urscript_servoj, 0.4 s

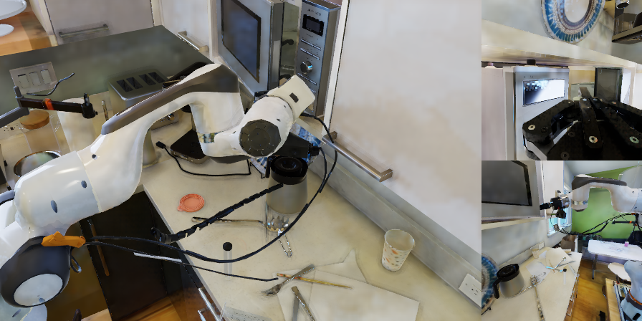R joints 55 -5 -51 -91 65 134 -75, 689 150 570, 64 73 -24, -75 66 -1, 0. Camera 176 -581 1032, 37 70 -60, 88 -47 0
servoj([0.9624, -0.0933, -0.8858, -1.5883, 1.1308, 2.3337, -1.3147])
rq_move(255)

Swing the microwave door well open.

servoj([0.9744, -0.2468, -0.7756, -1.7203, 0.9612, 2.4459, -1.2341])
